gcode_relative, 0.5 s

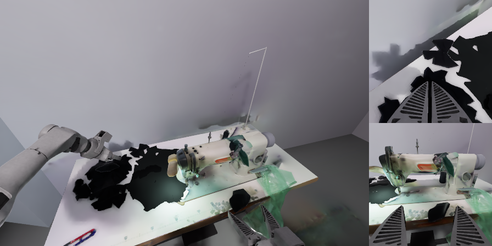R 328 -200 104, 92 17 -35, 19 -98 0, 118. L 656 406 32, 51 -21 -84, -38 -92 -1, 5. Base. Camera 49 23 667, 84 1 -54, 1 -100 0

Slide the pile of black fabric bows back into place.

T1 G91 G1 X0.0 Y0.0 Z0.0 A0.0 B0.0 C0.0 S120.0
T2 G91 G1 X-4.7 Y1.5 Z0.0 A0.0 B0.0 C0.0 S6.0
